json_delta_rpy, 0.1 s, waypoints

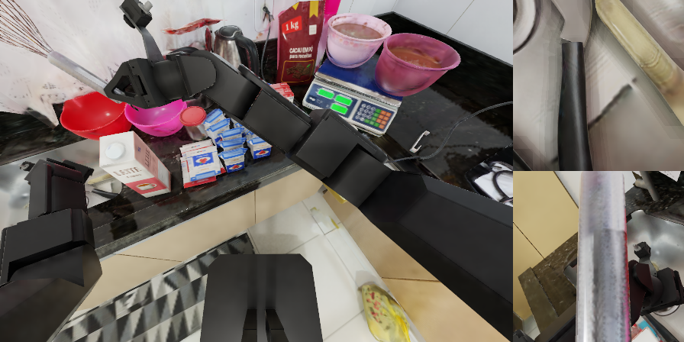R 492 267 310, -5 99 -16, 87 -4 -50, 21. L 490 634 -44, 29 37 -88, 94 -29 18, 57. Base. Camera 218 25 503, 50 0 -87, -1 -100 0

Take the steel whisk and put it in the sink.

{"right": {"position": {"x": 0.1, "y": 0.1, "z": -0.3}, "rotation": {"roll": -0.2, "pitch": -0.3, "yaw": 0.2}, "grip": 0.00}, "left": {"position": {"x": -2.0, "y": -29.2, "z": 66.1}, "rotation": {"roll": 5.4, "pitch": -9.7, "yaw": -9.8}, "grip": 0.58}}
